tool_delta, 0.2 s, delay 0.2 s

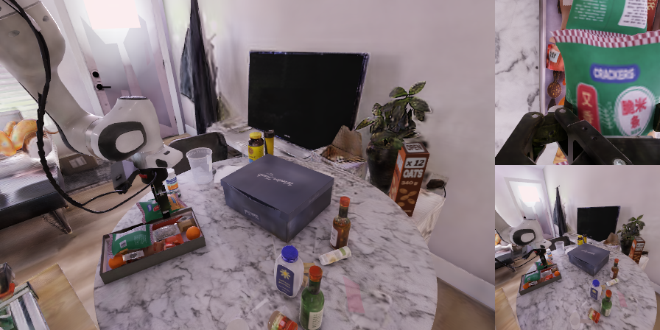R -288 460 595, -1 100 0, -49 -1 87, 68. Camera 588, -3 47 88, 100 6 0

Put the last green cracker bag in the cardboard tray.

R489500564501499507460
